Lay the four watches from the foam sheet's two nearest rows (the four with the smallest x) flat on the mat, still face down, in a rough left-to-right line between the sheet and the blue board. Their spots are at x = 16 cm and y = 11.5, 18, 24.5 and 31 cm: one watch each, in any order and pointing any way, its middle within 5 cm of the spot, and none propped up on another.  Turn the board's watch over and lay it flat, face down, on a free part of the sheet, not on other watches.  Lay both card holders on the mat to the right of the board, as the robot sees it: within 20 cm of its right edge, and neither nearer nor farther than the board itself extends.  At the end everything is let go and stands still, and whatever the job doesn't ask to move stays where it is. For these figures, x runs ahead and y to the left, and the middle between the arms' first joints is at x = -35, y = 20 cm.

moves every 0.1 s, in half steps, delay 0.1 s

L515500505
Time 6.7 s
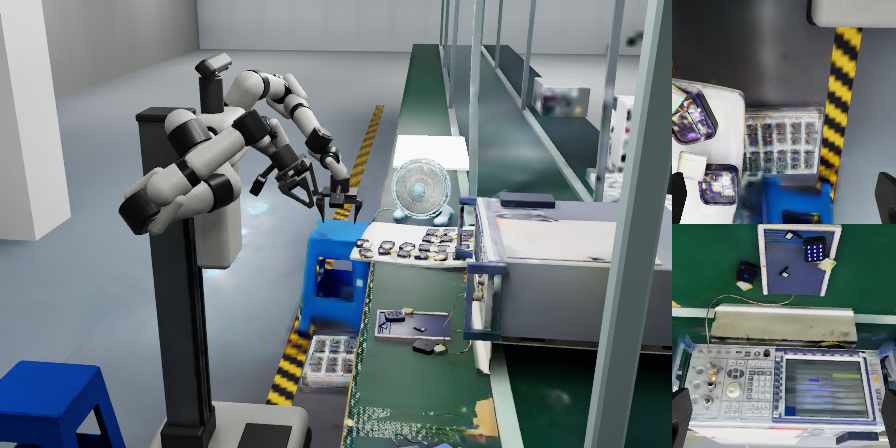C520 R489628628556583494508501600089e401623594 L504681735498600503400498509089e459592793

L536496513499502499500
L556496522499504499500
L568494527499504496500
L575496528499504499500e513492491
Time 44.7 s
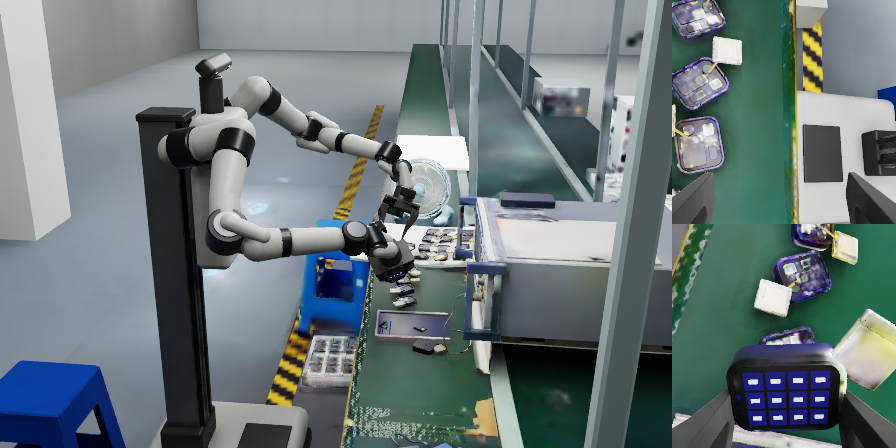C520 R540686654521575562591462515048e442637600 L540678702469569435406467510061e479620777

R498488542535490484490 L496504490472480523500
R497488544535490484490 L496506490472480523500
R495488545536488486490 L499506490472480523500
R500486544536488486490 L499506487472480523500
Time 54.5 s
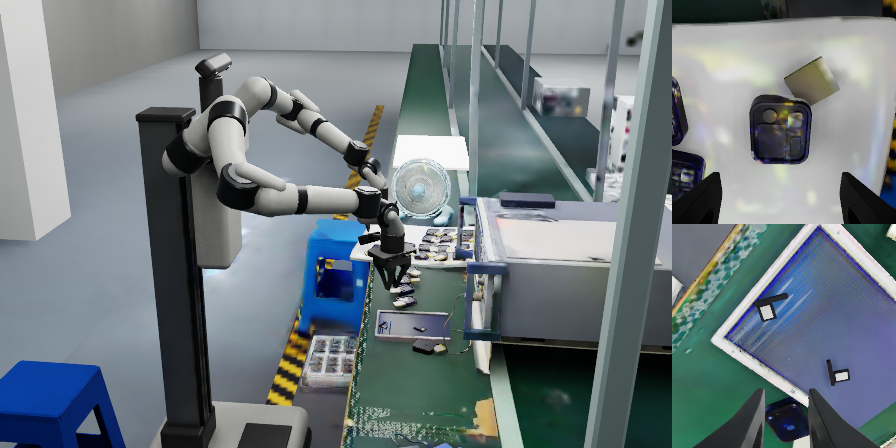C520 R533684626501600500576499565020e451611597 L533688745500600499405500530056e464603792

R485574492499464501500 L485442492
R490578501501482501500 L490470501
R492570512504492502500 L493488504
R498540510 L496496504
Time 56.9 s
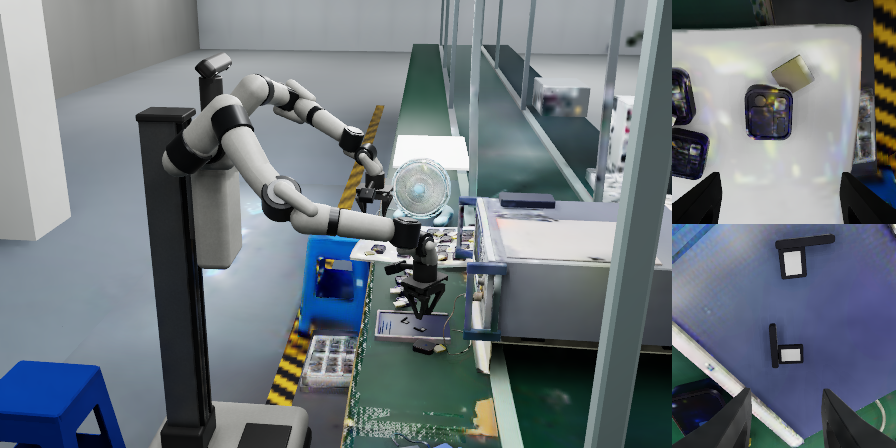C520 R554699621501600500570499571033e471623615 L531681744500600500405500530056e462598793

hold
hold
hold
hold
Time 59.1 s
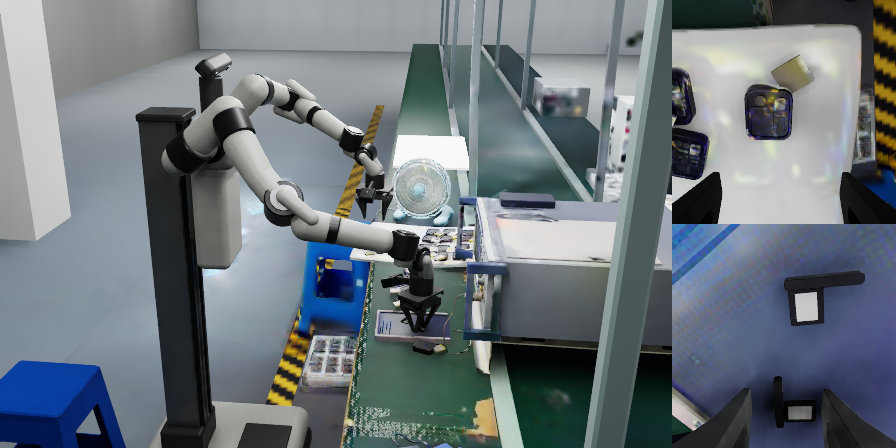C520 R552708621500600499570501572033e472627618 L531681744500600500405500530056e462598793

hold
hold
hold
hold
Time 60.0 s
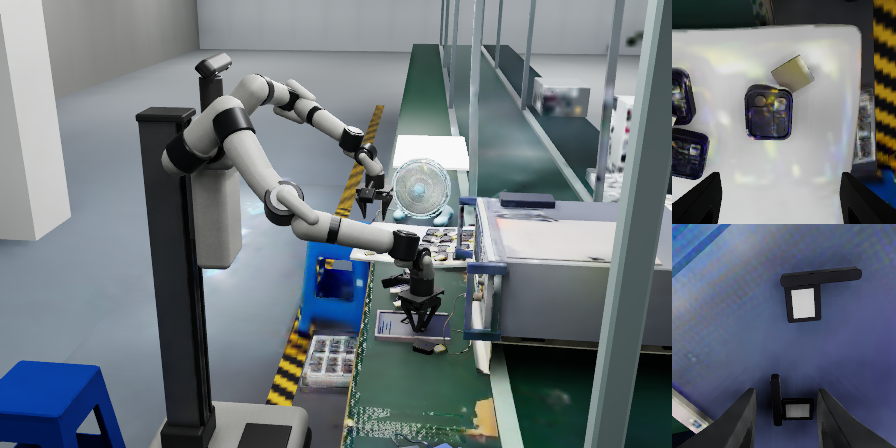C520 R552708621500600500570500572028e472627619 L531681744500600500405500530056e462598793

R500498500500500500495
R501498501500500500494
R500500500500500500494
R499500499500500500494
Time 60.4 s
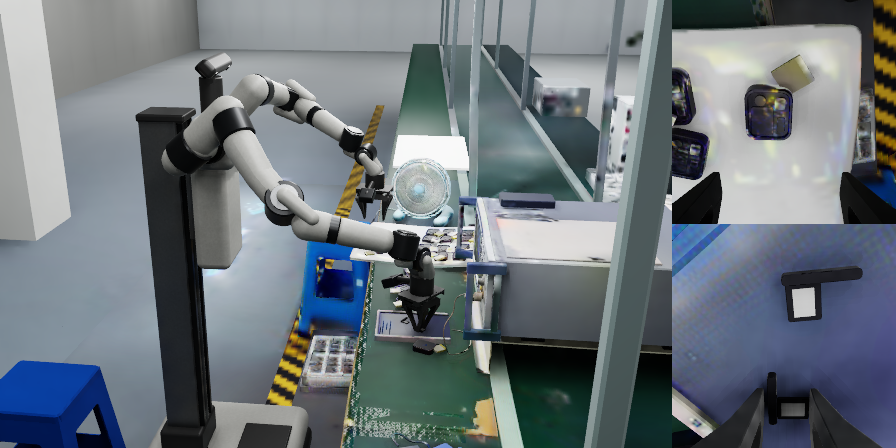C520 R552708621500600500569500572020e472627619 L531681744500600500405500530056e462598793

R500500500500500500494
R500500500500500500495
R500500500500500500495
R499484499500500500507
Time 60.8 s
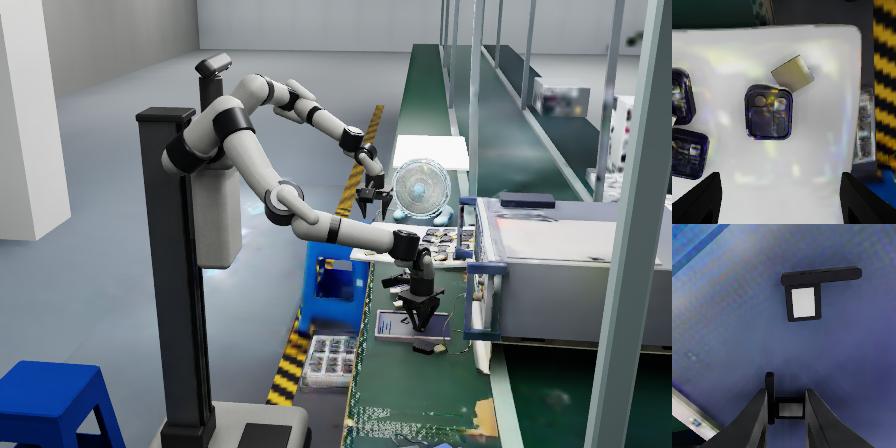C520 R552708621500600500569500572017e472627618 L531681744500600500405500530056e462598793

R499468499
R493452487
R486444467
R464462429
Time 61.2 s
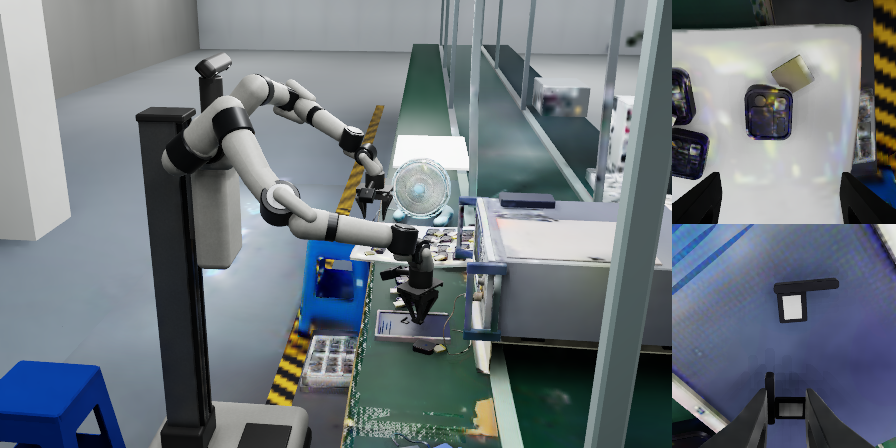C520 R551702623500600502569499573017e469625614 L531681744500600500405500530056e462598793

R444486399
R431510387
R423524397e444508454
R451536442e465526480
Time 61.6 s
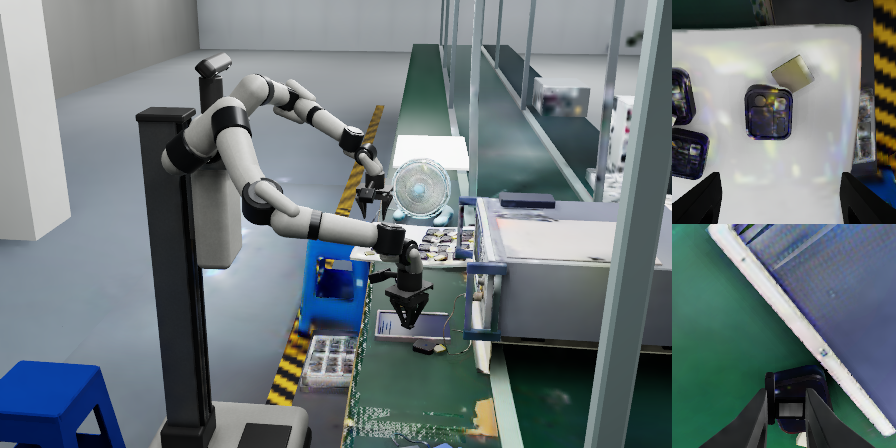C520 R542699605501600500570500572017e461622605 L531681744500600500405500530056e462598793

R477548472
R491548503
R495540510
R500522506
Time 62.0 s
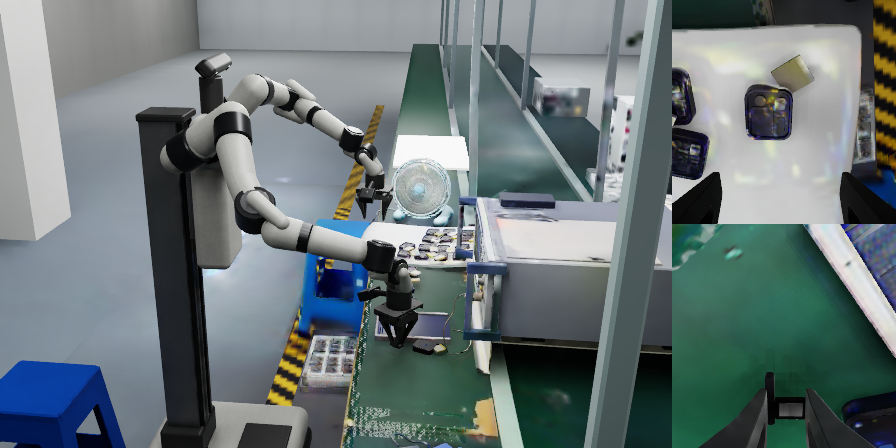C520 R537707599500600499570501572017e458626604 L531681744500600500405500530056e462598793

R501514501
R503510503
R500510503
R498506504
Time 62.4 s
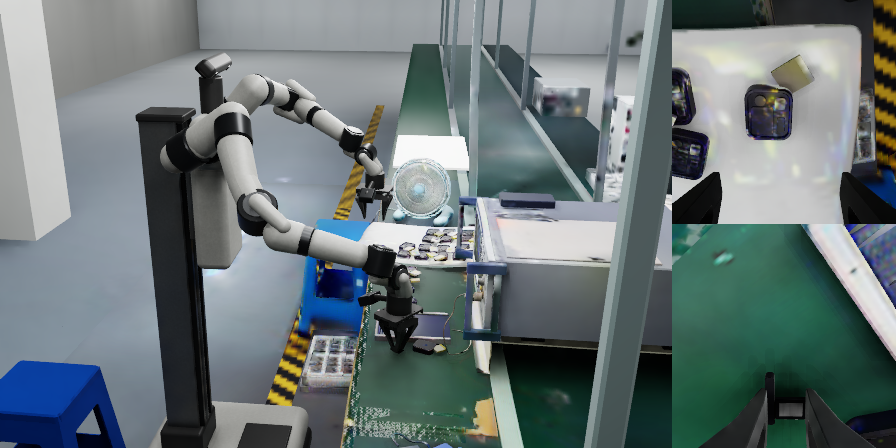C520 R537709599500600499570500572017e459628605 L531681744500600500405500530056e462598793

R500504503
hold
hold
R500498500500498500516
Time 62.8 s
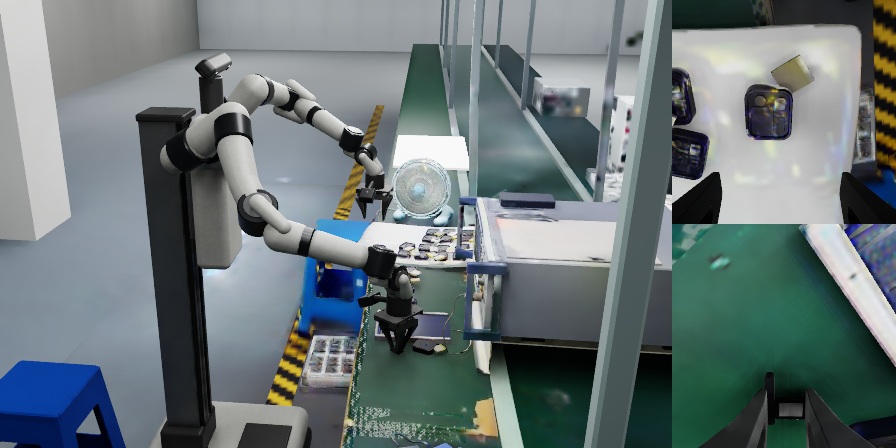C520 R537710599500600499570500572017e459628605 L531681744500600500405500530056e462598793

R500496500500498500516
R500474500500500500511
R500454500
R504438510499518499500
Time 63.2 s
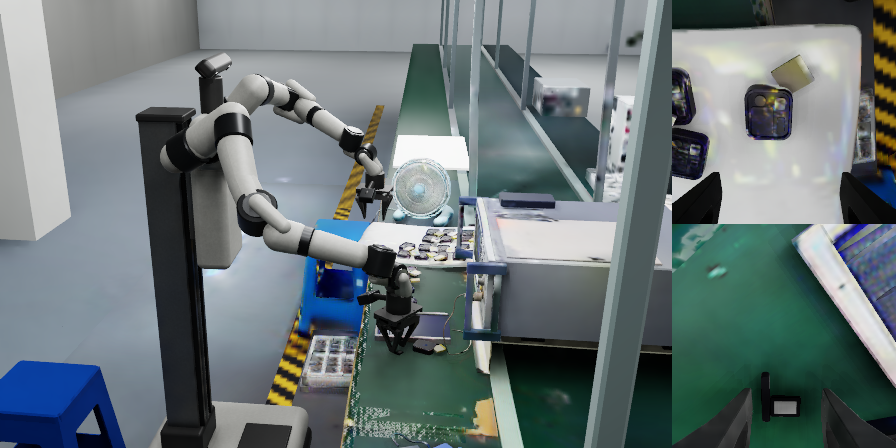C520 R537708601500600501569499573032e458627604 L531681744500600500405500530056e462598793

R508432514496538498500
R505450528497548500500
R500474530497554503500
R497488535498556504500
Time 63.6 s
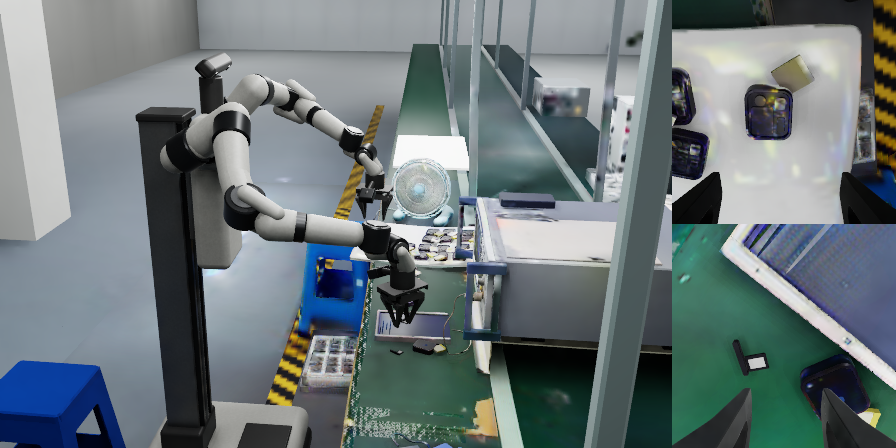C520 R540695606503600500586498552033e453622599 L531681744500600500405500530056e462598793

R497492541501554504500
R501486543501554501500
R503484541500554503500
R504486545501554501500
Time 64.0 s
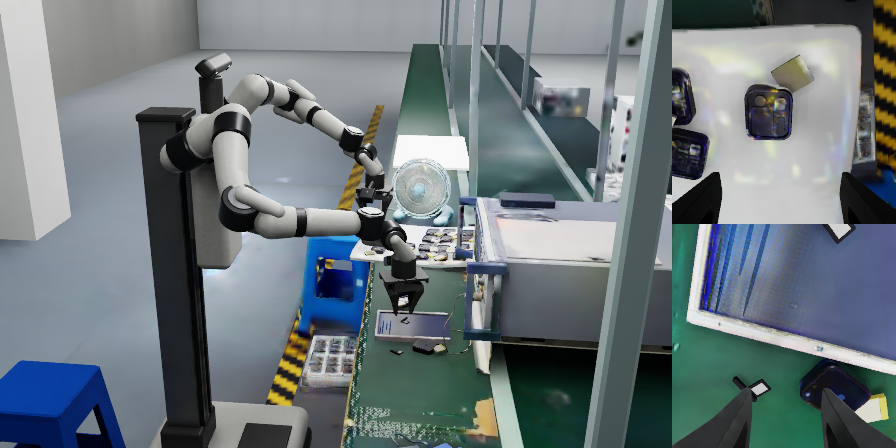C520 R541692613502600499599499514033e451623599 L531681744500600500405500530056e462598793

R508484550501554501500
R509480554500552500500
R512476551500552500500
R514476553501554499500
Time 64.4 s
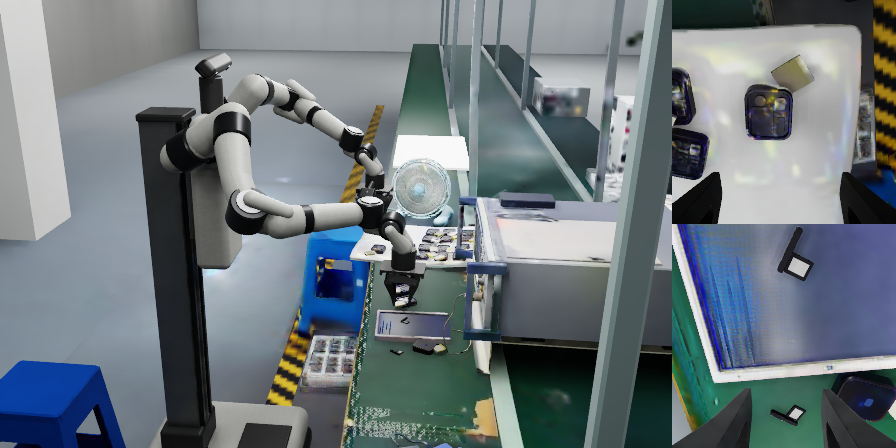C520 R541690622499600499595500469033e456625603 L531681744500600500405500530056e462598793

R515480552501554499500e550482536
R511514544501544499500e545492540
R513540532499536499500
R508556517500520500500
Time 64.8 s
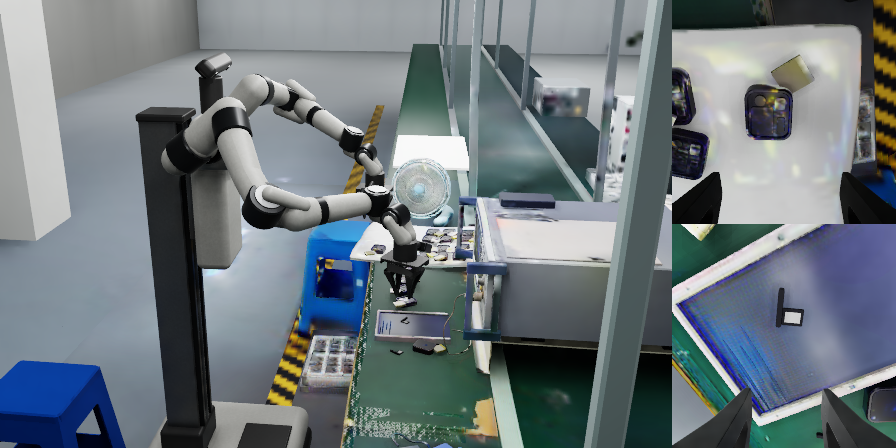C520 R544691630501600499580499440033e463626609 L531681744500600500405500530056e462598793

R499564514501506501500
R498542504
R500514500
R504498502
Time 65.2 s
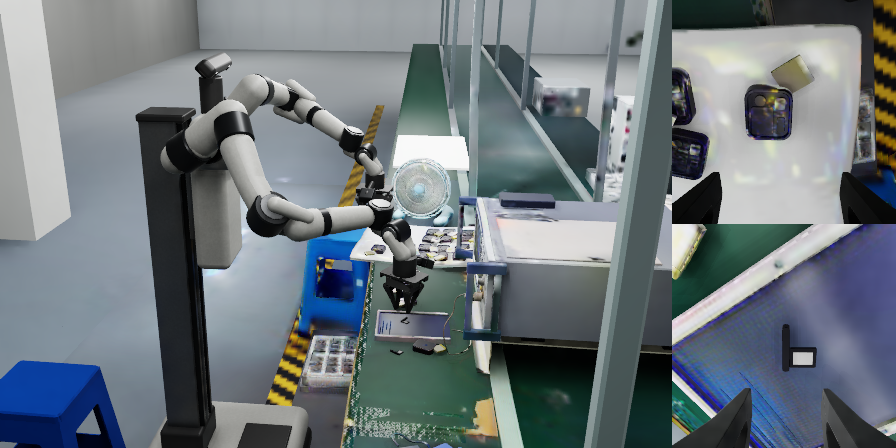C520 R542701631498600500578501438033e464631613 L531681744500600500405500530056e462598793

R507494499
R507496499
R506496500
R503496500
R501496499
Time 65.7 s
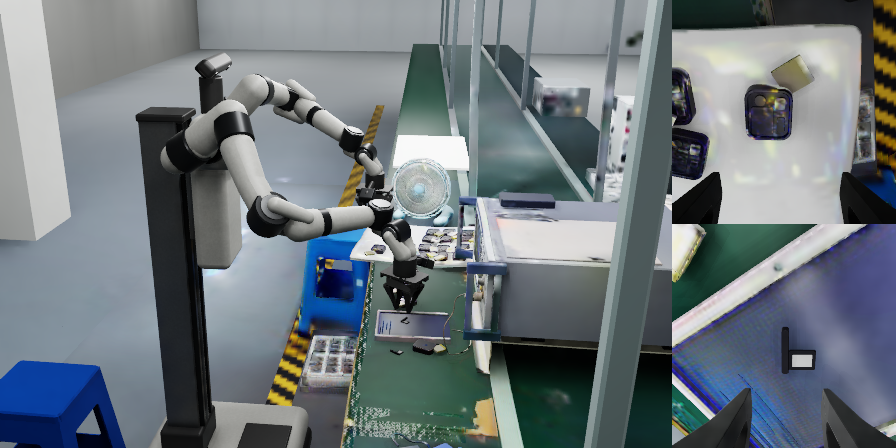C520 R543701632499600500579501438033e464631613 L531681744500600500405500530056e462598793

hold
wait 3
R506510500
R508522500
R507528499
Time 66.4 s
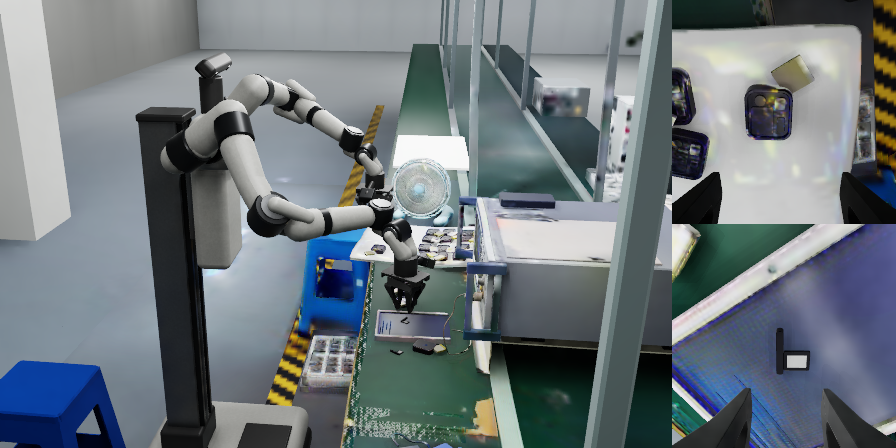C520 R544701631500600499579499438033e465632614 L531681744500600500405500530056e462598793

R501530504
R498526504
R497520503
R497516503
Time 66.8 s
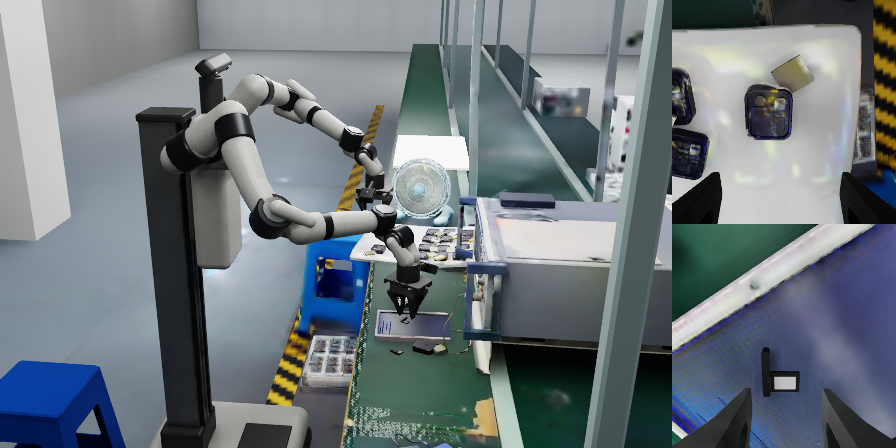C520 R545704631500600499579499438033e465634616 L531681744500600500405500530056e462598793

R497514500
R494514503
R494514503
R494514503
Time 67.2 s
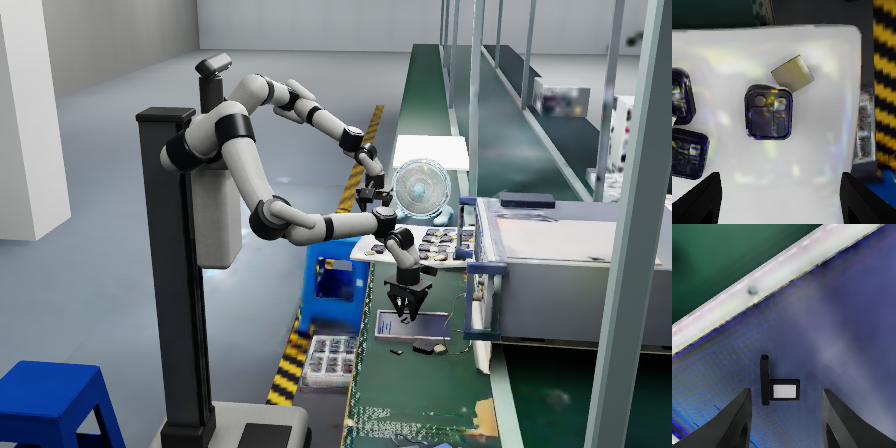C520 R545706631500600499579499438033e465634616 L531681744500600500405500530056e462598793

R494514503
R494514500
R494514500
R496512501
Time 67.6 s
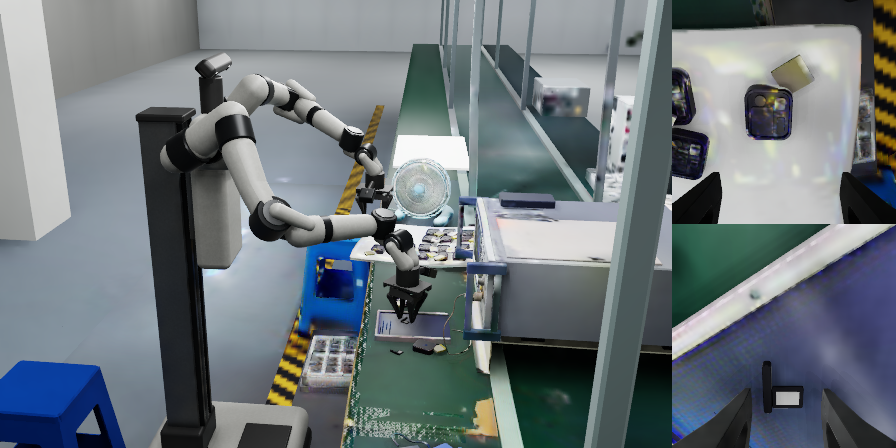C520 R545707631501600499579499438033e465635616 L531681744500600500405500530056e462598793

R494510503
R496506501
R496506501
R496506501
R496506501
R497504500
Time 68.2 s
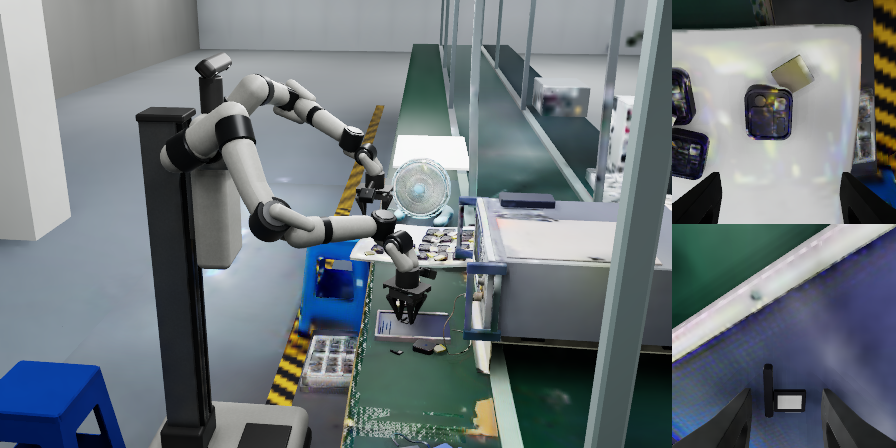C520 R545708631500600499579499438033e465636617 L531681744500600500405500530056e462598793

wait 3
R499502501500498500495
R499502501500498500495
R499502501500500500494
R497502500500500500494
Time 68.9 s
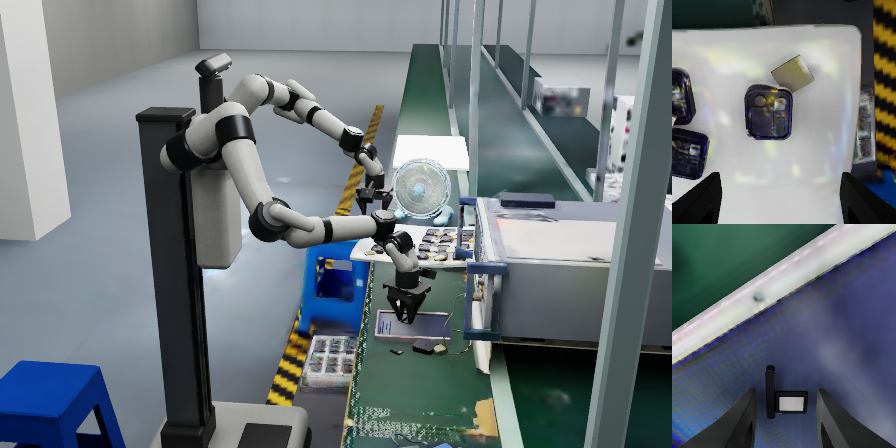C520 R545708632500600500579500439027e465636617 L531681744500600500405500530056e462598793

R497502500500500500494
R497502500500500500494
R497502500500500500494
R499502499500500500494
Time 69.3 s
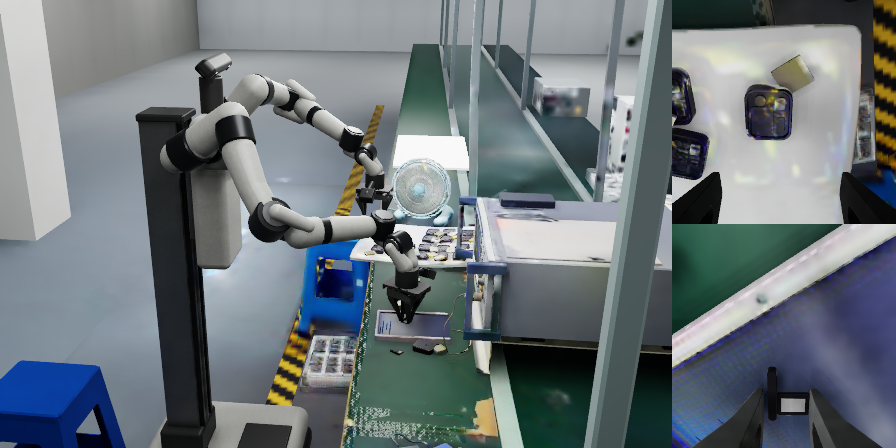C520 R544708632500600500579500439020e465636617 L531681744500600500405500530056e462598793

R499502499500500500494
R499500499500500500494
R499500499500500500495
R500502500500500500507
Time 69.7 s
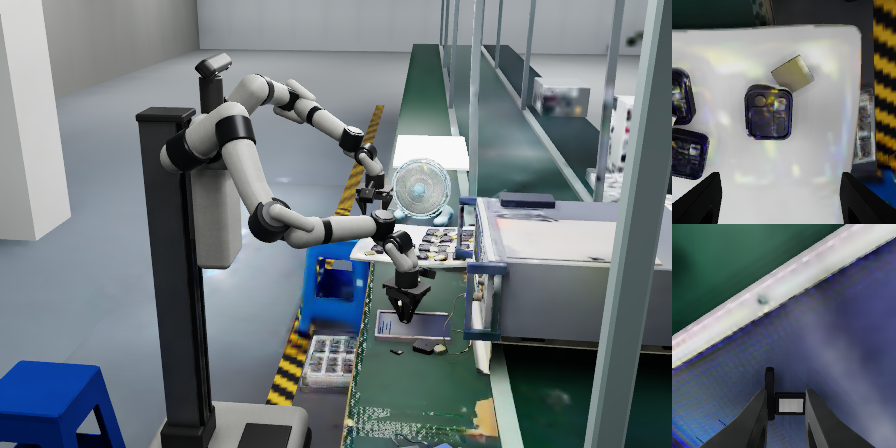C520 R544708632500600500579500439017e465636616 L531681744500600500405500530056e462598793

R500484500
R500466500
R496446481
R494436464
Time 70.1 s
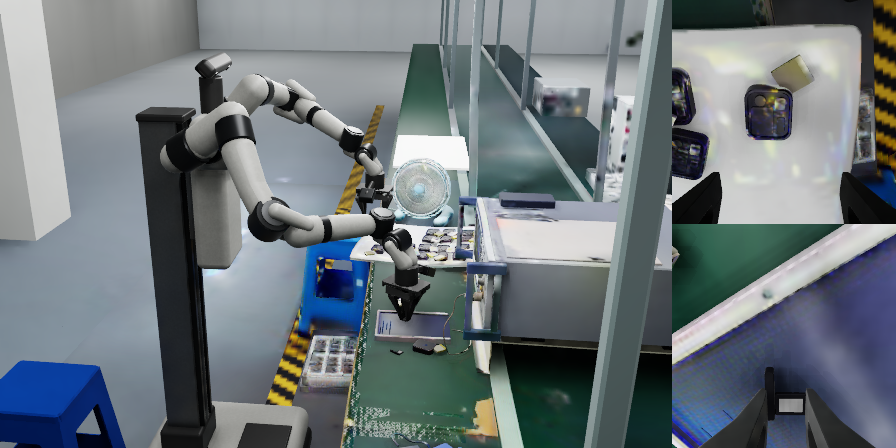C520 R544705632500600500580500440017e464635615 L531681744500600500405500530056e462598793

R486458415
R478484379
R469500357
R460510363
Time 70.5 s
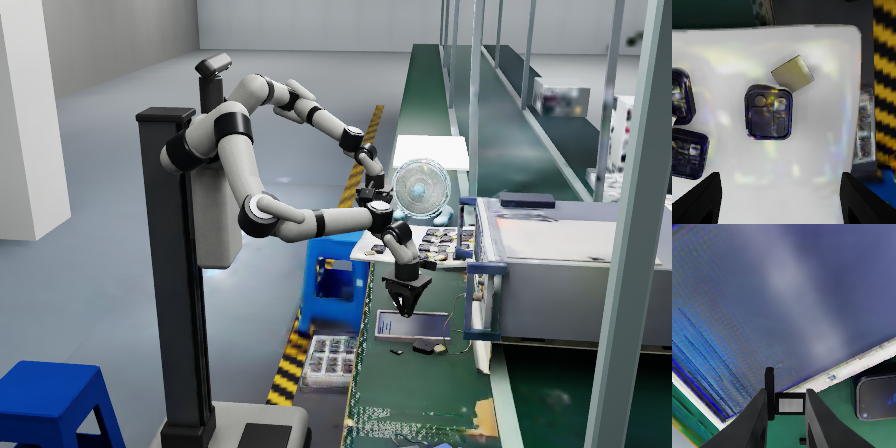C520 R542698616502600500580499439017e459629607 L531681744500600500405500530056e462598793

R465508371
R470504370
R475524406
R484544447
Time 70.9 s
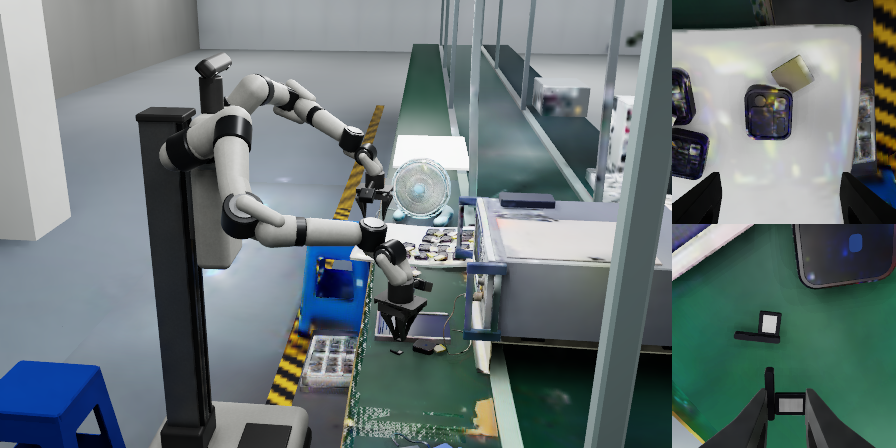C520 R537699590501600499579498439017e451628600 L531681744500600500405500530056e462598793

R493548490
R500540508
R503522506
R504512502
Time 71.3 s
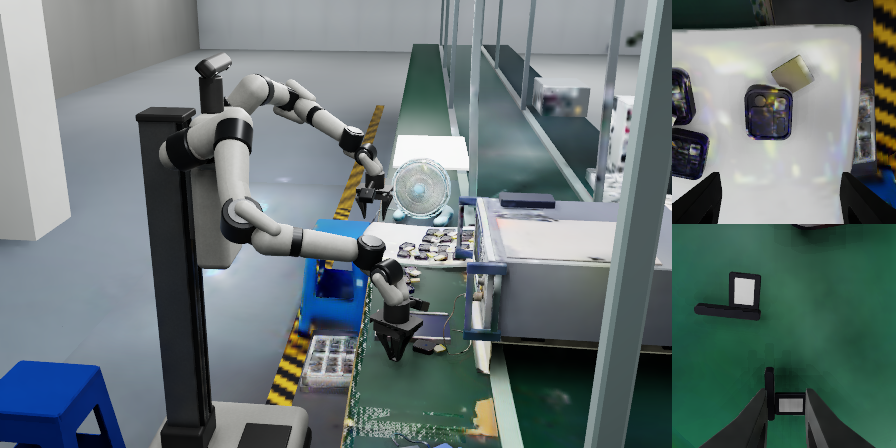C520 R534708587500600500579500439017e451630601 L531681744500600500405500530056e462598793

R504508499
R504506499
hold
hold
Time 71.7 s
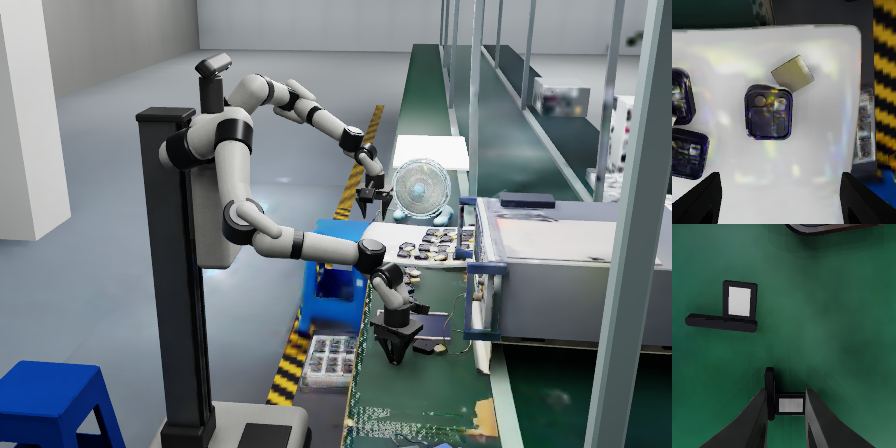C520 R535710587500600500579500439017e451631601 L531681744500600500405500530056e462598793

R501496499
R501496499
hold
R501498499500498500527
R501496499500498500527
R501476499500500500518
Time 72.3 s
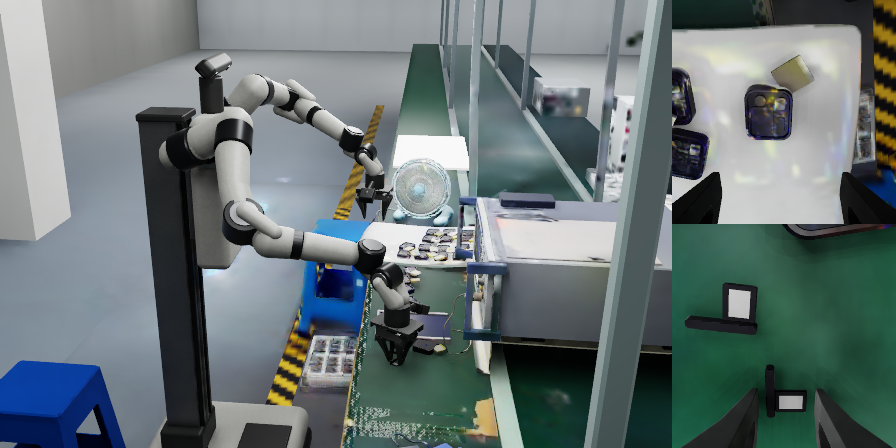C520 R535710587500600500580500439041e451631601 L531681744500600500405500530056e462598793

R500456500
R491428508500490500500
R484410515500480500500
R468414527499468501500
